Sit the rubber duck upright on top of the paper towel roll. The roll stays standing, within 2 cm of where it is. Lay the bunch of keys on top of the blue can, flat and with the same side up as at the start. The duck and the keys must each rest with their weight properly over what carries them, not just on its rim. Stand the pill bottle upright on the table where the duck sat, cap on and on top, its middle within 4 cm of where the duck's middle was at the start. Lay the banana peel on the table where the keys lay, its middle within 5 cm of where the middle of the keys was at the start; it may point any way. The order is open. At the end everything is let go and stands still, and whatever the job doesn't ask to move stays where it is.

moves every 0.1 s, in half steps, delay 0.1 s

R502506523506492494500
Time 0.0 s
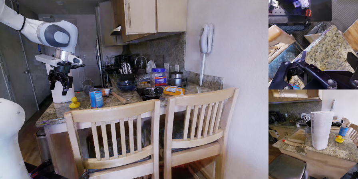C516 R399551424469594489413477544089e382461320

R506512546511486486500
R509520572518476479500
R512526586520472472500
R509522572517474477500
R511520576517474477500
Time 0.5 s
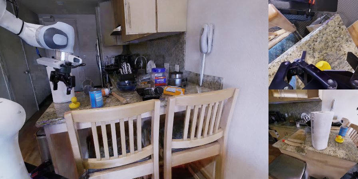C516 R399554434480598497407482532089e383460323

R515520583521472478500
R515514574518476479500
R512514574519478481500
R510514570519480481500
R510512566518480483500
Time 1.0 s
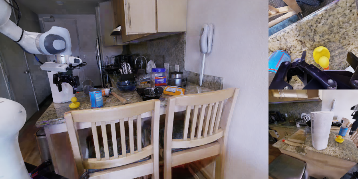C516 R401557446491599507402489519089e384459328

R508512555514482485500
R506510546513484487500
R506508539510486488500
R505506534509488489500
R503506528508490491500
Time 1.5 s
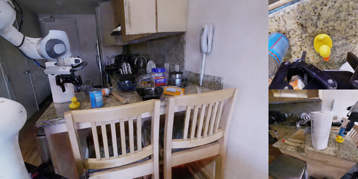C516 R403560456497599516400496509089e385458333

R503504525507492493500
R504504524507492493500
R504504524507492493500
R503504518506492494500
R501504513503494495500
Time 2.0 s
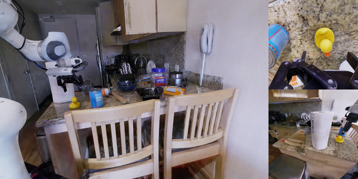C516 R403560460499598519400498506089e385458335

R502502508502494497500
R501500506502496497500
R501498506
R501498503
hold
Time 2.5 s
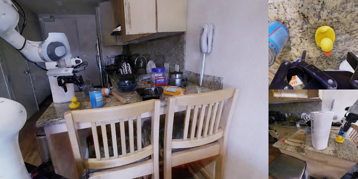C516 R403561461500598520400499505089e385458336

hold
hold
hold
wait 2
R498524499
R497548498
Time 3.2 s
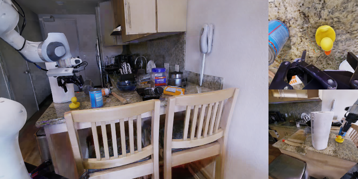C516 R403561461501598521400500504089e386458337

R493570496
R493576496
R492568497
R493556500
R494544501
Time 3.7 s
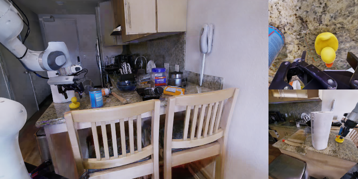C516 R402572460501598521400500503089e386458340

R496534502
R496528502
R496522502
R496520502
R497520501
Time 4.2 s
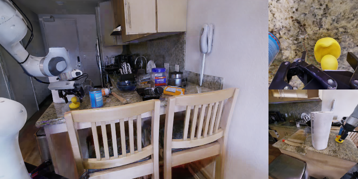C516 R402579460501598521400500503089e387458344

R497522501
R497518501
R496512502
R496506502
R496502502
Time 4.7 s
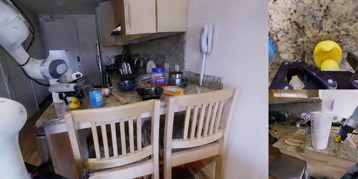C516 R402581459501598521400500503089e387458346

hold
hold
R499500502500502500460
R499500502500502500460
R499500502500502500460
R499500502500502500460
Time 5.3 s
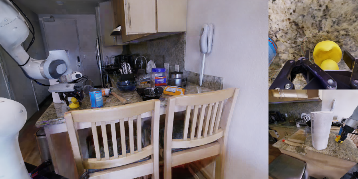C516 R401581460501598521400500503067e387458346

R499500502500502500460
R500500500499500502460
R500502500499500502460
R501502498499500502460
R501502498499500502460
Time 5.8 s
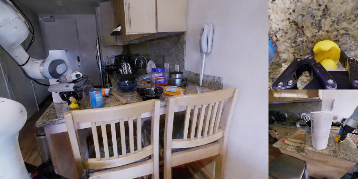C516 R401581460501598521400500504056e387458346

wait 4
R501476498
R501452498
R501408498
R500370496497500501460
R499338494497502501460
R501324491497502501460
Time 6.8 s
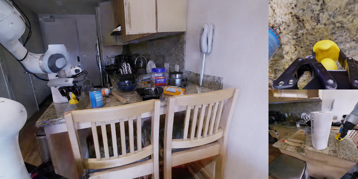C516 R401569462501598521400500504052e386458340

R501322491497506501490
R501326491497508501490
R498332496497510501490
R496336502497512498490
R495338508497514498490
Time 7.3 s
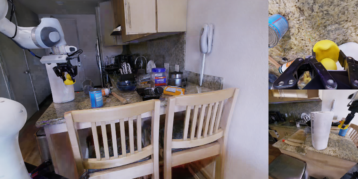C516 R398541463501597522400499507052e384459331

R489340514494516498490
R474348529494518498490
R465356544494520498490
R457392560494518498490
R456424569491516499490
